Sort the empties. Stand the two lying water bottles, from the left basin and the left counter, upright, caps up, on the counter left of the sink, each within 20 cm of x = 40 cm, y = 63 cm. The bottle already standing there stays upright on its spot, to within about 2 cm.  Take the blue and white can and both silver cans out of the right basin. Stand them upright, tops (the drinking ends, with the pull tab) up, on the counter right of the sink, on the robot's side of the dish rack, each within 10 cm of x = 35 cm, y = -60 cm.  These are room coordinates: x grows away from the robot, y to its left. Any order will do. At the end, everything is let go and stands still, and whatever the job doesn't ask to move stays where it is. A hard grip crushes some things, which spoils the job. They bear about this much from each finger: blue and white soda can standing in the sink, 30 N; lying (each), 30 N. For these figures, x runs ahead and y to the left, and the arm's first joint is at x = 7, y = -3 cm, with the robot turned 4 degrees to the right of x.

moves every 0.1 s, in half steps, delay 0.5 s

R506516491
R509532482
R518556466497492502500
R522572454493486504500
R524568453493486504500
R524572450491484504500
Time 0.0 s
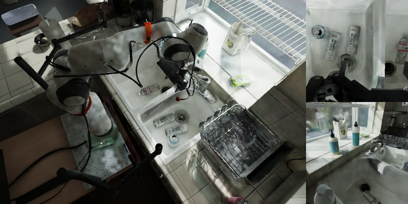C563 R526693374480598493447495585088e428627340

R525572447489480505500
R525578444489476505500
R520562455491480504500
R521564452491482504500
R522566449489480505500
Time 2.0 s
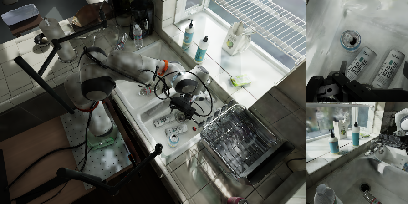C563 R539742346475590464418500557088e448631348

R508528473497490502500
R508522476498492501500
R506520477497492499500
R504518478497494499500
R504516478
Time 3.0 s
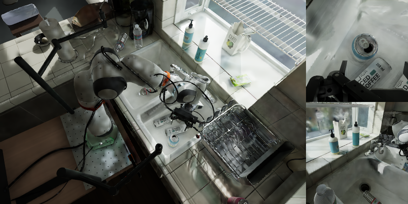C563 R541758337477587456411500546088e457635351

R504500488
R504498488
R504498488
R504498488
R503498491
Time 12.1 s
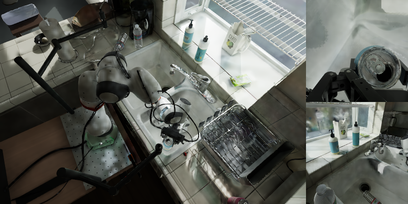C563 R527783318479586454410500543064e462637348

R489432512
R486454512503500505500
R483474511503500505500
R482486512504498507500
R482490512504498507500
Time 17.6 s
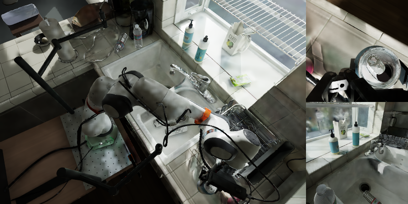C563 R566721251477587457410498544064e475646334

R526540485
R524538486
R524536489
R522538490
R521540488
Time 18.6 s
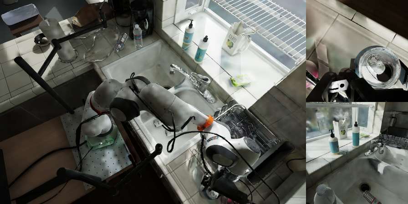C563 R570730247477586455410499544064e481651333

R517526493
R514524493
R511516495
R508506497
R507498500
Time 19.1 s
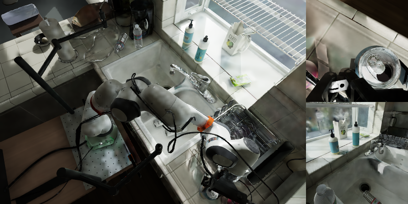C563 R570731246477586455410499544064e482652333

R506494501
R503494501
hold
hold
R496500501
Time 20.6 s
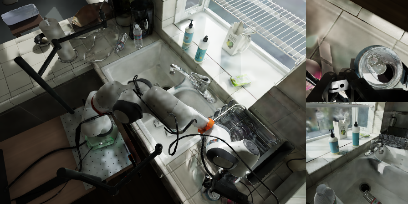C563 R573734245478586454410500544064e483653332

R500498500500500500521
R500500500500500500512
hold
hold
hold
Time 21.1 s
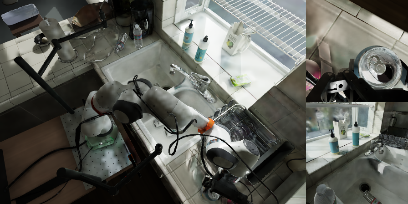C563 R572734245478586455410500544072e483653332

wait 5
R503484508
R506468516
R507444536501502497500
R508426555502504496500
R500428579506508491500
R493438594508510487500
R487460578509510489500
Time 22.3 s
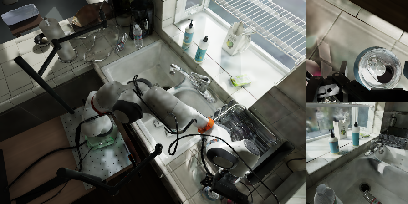C563 R572734246478586455410500544088e483653332

R474486580510512486500
R463510585512516485500
R458520588513516484500
R456528597515518480500
R455530602516518477500
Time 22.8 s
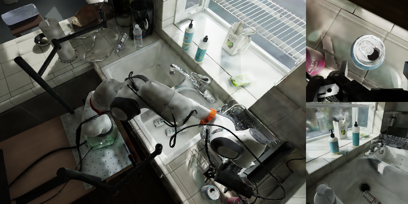C563 R575722255479587456412502547088e480650334

R452534604516518477500
R457526584514514481500
R456530582514514481500
R455534583514518478500
R451540593516520477500
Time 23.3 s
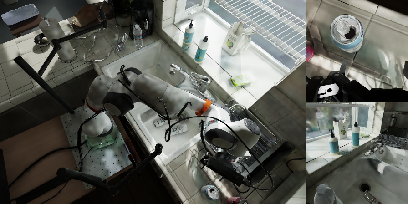C563 R571723268481591463418506557088e473644337

R456532578514516481500
R454532582514514481500
R453534584515516480500
R451540593515518480500
R456532578513514484500
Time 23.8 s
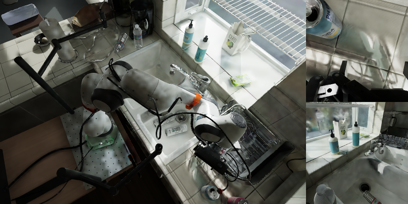C563 R565729283487595472427510567088e463637339

R455534581513514484500
R457536584514516481500
R454540593514518481500
R459532578512512485500
R458532581512512485500
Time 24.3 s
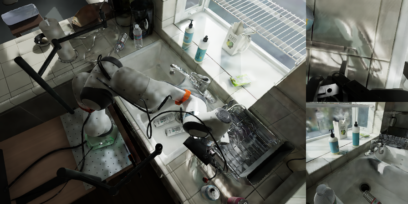C563 R560734295492597479435511575088e455633339

R459536583512514482500
R457542591512514482500
R461534574512512485500
R460538577513512487500
R463542578513514487500
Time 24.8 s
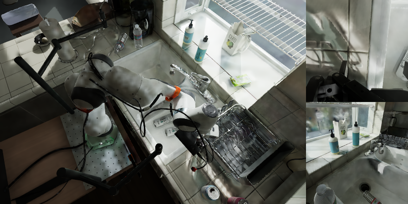C563 R555740308498599485443511581088e447630339

R460550584514516486500
R465542569511512488500
R466548568512514489500
R467552570514516488500
R468562574516518487500
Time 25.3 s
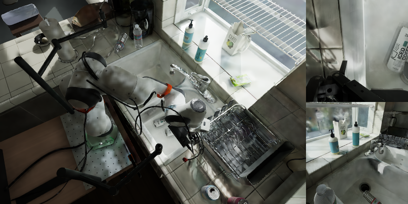C563 R551747320504599490451511586088e442629339

R471552561512514489500
R473556554512514492500
R479558548510514493500
R481560544510512493500
R483558540507510493500
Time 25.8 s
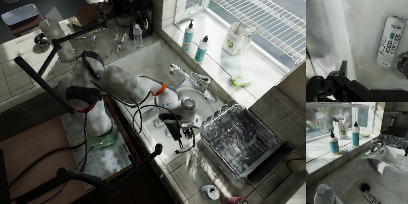C563 R548756332509600496460508591088e441629340

R486546529504508495500
R488540522502506496500
R489534517502504496500
R492530513502504496500
R491530511
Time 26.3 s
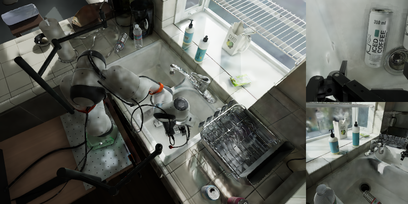C563 R545765341512599502468502595088e444629342

R491528511
R489526509502500496500
R489526509
R490522507
R491518504
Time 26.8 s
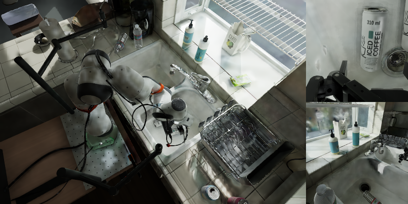C563 R544772345513599503472501596088e448631344

R489512502
R489508502
R491506501
R491506501
R491504501
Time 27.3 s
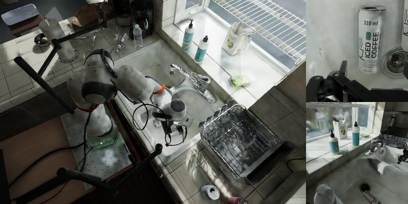C563 R544775346514599504474500597088e451632345

R491504501
R494500499
R498498497
R499496496
R501496497
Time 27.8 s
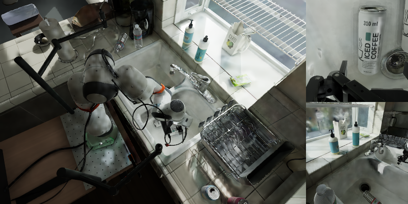C563 R544776346515599504473500596088e451632346

R500496500
R501496502
R501496502
R500496500
hold
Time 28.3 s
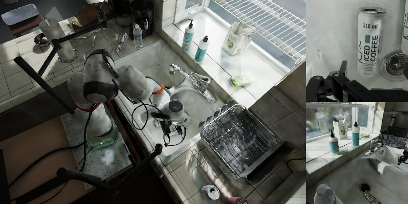C563 R543777346515599503472501596088e451632346

hold
hold
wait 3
R491516501499502503500
R486530500496502505500
R477558498492502513500
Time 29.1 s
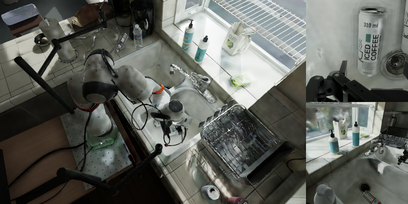C563 R543776346515599504472501596088e452632346

R474582498486500519500
R483576497486500519500
R488578493485500517500
R499572491486502514500
R502568489484502513500
R505556489487502509500
R508550490488502508500
R511544491491502504500
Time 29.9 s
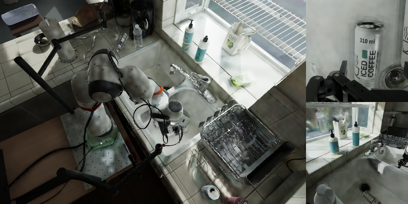C563 R538784347508600500471502596088e456634348

R511540491492502503500
R512536492494502502500
R513536494494502502500
R514536496
R514536496
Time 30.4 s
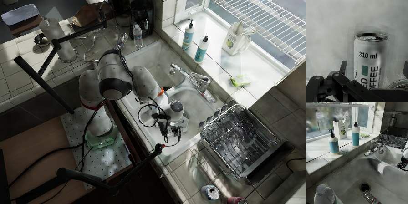C563 R535793346502600495471505596088e463638352

R513536498
R512530499
R513526501
R514522503
R514518503
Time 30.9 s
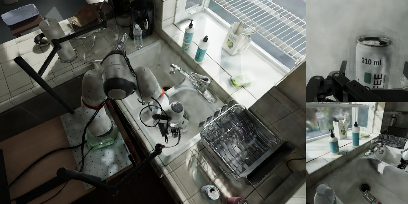C563 R535797345500600493471506595088e466640354

R514518503
R512518504
R511516502
R507512500
R504508499
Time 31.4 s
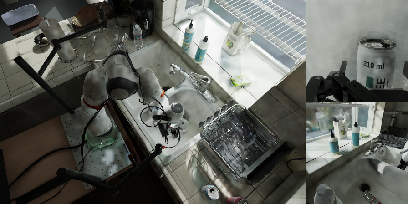C563 R535799344500600492470507595088e468641354

hold
hold
R500496500
R497496499
R497496499
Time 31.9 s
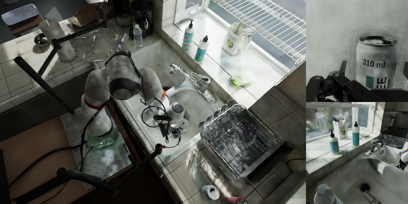C563 R536801345500600492472508596088e470643355

R497496499
R497496499
R497496499
R497496499
R497496499
R497496499500500500469
R497496499500500500469
R497496499500500500472
R497496499500500500482
R497496499500500500491
R494498499
